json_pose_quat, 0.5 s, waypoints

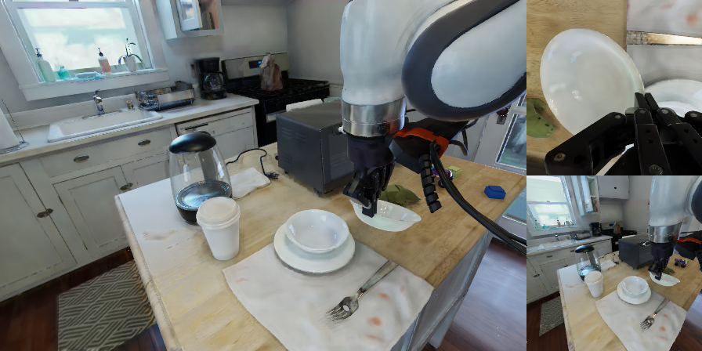R 493 93 118, -2 -14 -99, -3 99 -14, 4. Camera 297 481 413, 71 -53 -47, -62 -78 -7
{"arm": {"position": [0.493, 0.093, 0.118], "rotation": [0.010, 0.013, -0.997, 0.072], "gripper": 0.004}}

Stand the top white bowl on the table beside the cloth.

{"arm": {"position": [0.467, 0.070, 0.062], "rotation": [0.004, -0.019, -0.995, 0.102], "gripper": 0.000}}
